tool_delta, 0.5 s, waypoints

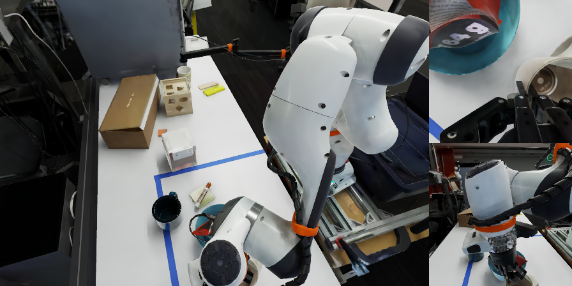R 49 756 162, 11 97 19, 88 -1 -48, 6. Camera 871, 0 76 64, 100 0 0

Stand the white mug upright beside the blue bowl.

R485504515500500501494
